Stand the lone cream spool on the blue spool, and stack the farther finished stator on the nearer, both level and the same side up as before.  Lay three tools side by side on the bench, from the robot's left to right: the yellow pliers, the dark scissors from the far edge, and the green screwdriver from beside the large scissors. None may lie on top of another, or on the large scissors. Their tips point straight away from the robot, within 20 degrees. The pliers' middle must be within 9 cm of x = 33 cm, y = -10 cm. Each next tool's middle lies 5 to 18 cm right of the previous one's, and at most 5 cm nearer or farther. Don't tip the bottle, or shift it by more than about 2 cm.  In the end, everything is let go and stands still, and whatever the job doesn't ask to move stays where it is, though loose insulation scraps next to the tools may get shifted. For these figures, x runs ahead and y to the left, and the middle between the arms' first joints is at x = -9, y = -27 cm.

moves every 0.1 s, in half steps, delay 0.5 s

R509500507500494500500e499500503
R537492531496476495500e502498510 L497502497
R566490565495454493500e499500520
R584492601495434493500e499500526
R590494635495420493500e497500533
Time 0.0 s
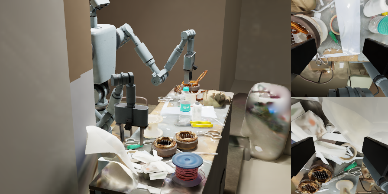C520 R482685612500600501406500534088e450674656 L568668797498600503466502406088e528663814

R581498664494412496500e494500536
R564506687495408498500e494502536
R537514693496408501500e492502535
R510518686497412503500e493502532
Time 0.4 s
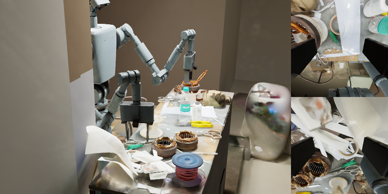C520 R493685625503600500400503502088e449674660 L568668797498600503467502406088e528663814

R492522671498422505500e493500528
R479524640498436505500e494500524
R475518601499452504500e495500517
R483510557499472503500e499500509
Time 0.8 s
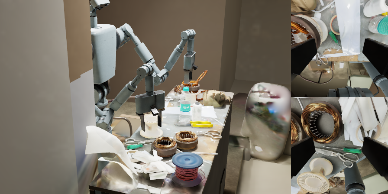C520 R506686658504600499416503445088e448675667 L568668797498600503467502406088e528663814

R497502520500490500500e501498502
R504496505
R504494501
R504494501
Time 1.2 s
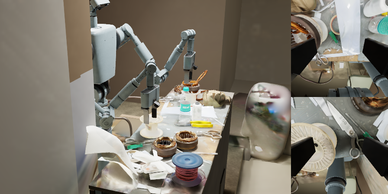C520 R504692691500600499457499410088e446675672 L568668797498600503467502406088e528663814

R503496501
R502496499
hold
hold
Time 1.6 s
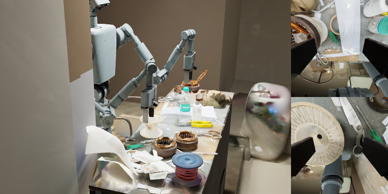C520 R502693696499600498464498407088e445675673 L568668797498600503467502406088e528663814

hold
hold
R503516503e495506491
R505550509e485518476
R501556508e482520475
R498528501e491510486
R497506499
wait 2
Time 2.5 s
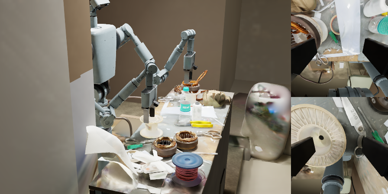C520 R503695697500600500465500406088e445676672 L568668797498600503467502406088e528663814

hold
R500500500500500500460
R500500500500500500460
R500500500500500500460
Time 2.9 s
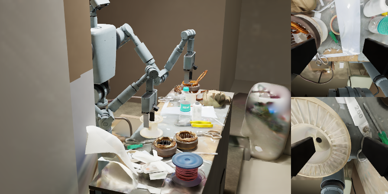C520 R503701698499600499465499406088e443678670 L568668797498600503467502406088e528663814

R500500500500500500471
R499500498500500500486
R500500500500500500487
R500500500500500500487
R500500500500500500487
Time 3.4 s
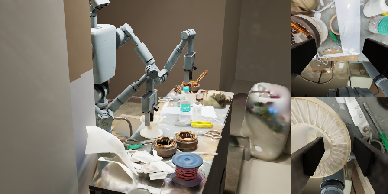C520 R503701698499600499465499406046e443678670 L568668797498600503467502406088e528663814

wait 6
R500478500
R500454500
R525440474500504500490
R546434451500508500490e568458454
R556436439499508498490e572454440
R562440431499508498490
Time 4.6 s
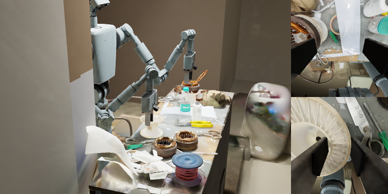C520 R502700698499600499465499406038e444677669 L568668797498600503466502406088e528663814

R562440431499510498490
R560440431499508498490
R555446440500508500490
R548450446500510500490e543450454
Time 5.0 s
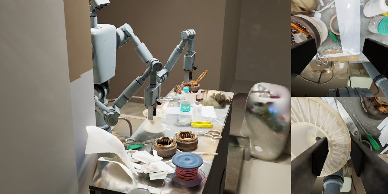C520 R510686690499600499461499408038e456669664 L568668797498600503466502406088e528663814

R528472471e525470470
R507492491
hold
hold
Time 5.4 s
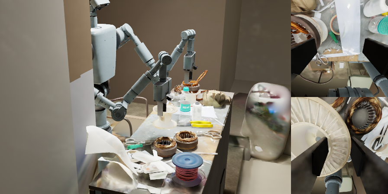C520 R521676677499600499456498410038e466661656 L568668797498600503466502406088e528663814

R506498493502502499490e501498497
R523490475503510497490e505494496
R540484447502522493490e509488495
R553478419503532490490e512482491
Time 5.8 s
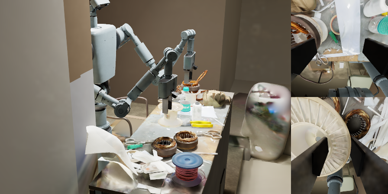C520 R526671671499600499452499412038e471655650 L568668797498600503466502406088e528663814

R559474393505538490490e515476488
R554476374504544492490e516472486
R545480356502548495490e517468483
R530488349503546497490e517468481
R513500344504546499490e516468479
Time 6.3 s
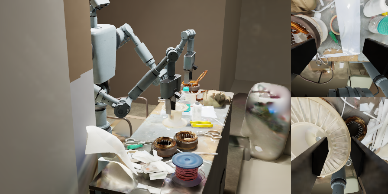C520 R532669664503600500442502418038e472653650 L568668797498600503466502406088e528663814

R497508352503542503490e513468478
R482518364503538508490e513468478
R471522381503532508490e511470479
R469524403503526509490e508474482
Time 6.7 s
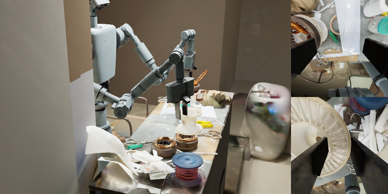C520 R543665635508600499419506442038e475647647 L568668797498600503466502406088e528663814

R471524427503520509490e507478485
R475520449502514506490e505486490
R485512471501508504490e502492493
R494504489e501496496
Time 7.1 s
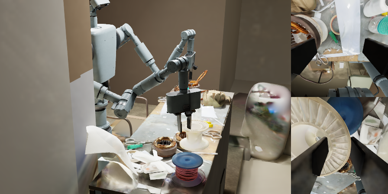C520 R540668601504600499404503472038e478640642 L568668797498600503466502406088e528663814

hold
hold
hold
hold
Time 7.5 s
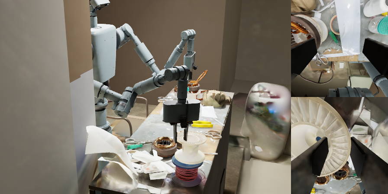C520 R535672589499600500401499483038e480636639 L568668797498600503466502406088e528663814

R498510501e498504505
R495530504e495514515
R496534506e493518515
R498518505e496508508
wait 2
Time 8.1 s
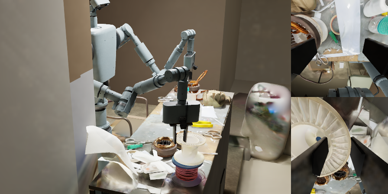C520 R535672588498600500401498484038e480636639 L568668797498600503466502406088e528663814

hold
hold
R498500501500500500515
R498502501500500500515
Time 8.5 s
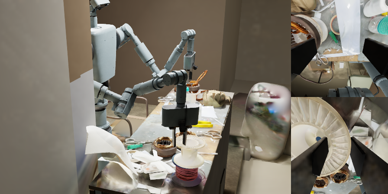C520 R535676588499600499401499483038e479638641 L568668797498600503466502406088e528663814

R500502500500500500505
hold
hold
hold
hold
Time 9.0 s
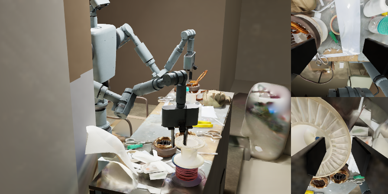C520 R534677589499600499401499483049e479638641 L568668797498600503466502406088e528663814

hold
R500476500
R500452500
R480434516
R457424533e499506496
R442428547500484500500e489524493
R435438549497466499500
R437446549497462499500
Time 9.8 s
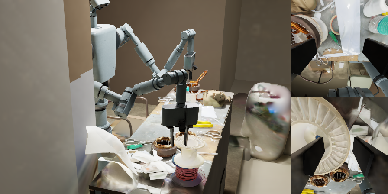C520 R534674589498600500401498483052e479638641 L568668797498600503466502406088e528663814

R442452545500464500500
R468474522500480500500e493512481
R494494502e495508485
hold
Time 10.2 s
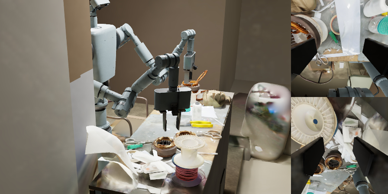C520 R524658597498600501403498474052e479638640 L568668797498600503466502406088e528663814

hold
hold
R500510506498494501500e496510506
R497540522494478502500e482538520
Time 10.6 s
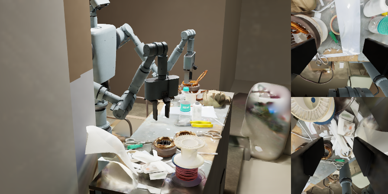C520 R515650604499600500411499455052e477641639 L568668797498600503466502406088e528663814

R494578547493456505500e462570535
R489610574492436507500e442594551
R478630602492420507500e420608567
R465636626496412508500e402608576
R454636647501406508500e390600583
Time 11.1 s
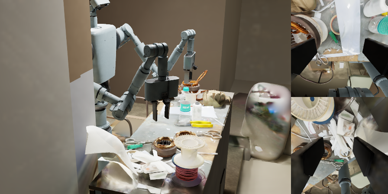C520 R515653605498600499413498452052e475645640 L568668797498600503466502406088e528663814

R442620657505406507500e383584583
R432602659510414505500e384568579
R436576645511426502500e397548567
R446552614511444500500e419532551
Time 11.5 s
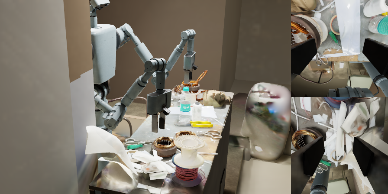C520 R511680626497600492457491410052e459665654 L568668797498600503466502406088e528663814

R465528573508466499500e450516531
R484512527503488501500e481506511
R498502505
hold
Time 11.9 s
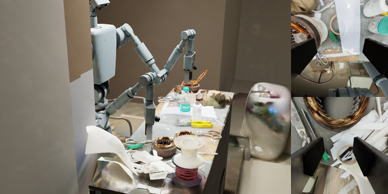C520 R500700655498600495515495401052e440680667 L568668797498600503466502406088e528663814

hold
hold
hold
R500500500500500500465
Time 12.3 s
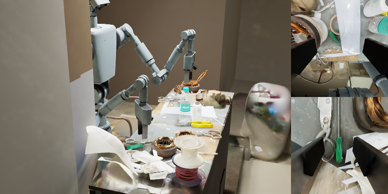C520 R494705667499600500535500407052e430683674 L568668797498600503466502406088e528663814

R500500500500500500465
R500500500500500500482
hold
hold
hold
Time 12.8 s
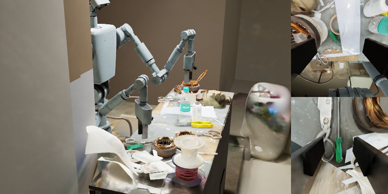C520 R495705667499600500536500407044e430683674 L568668797498600503466502406088e528663814

hold
hold
hold
hold
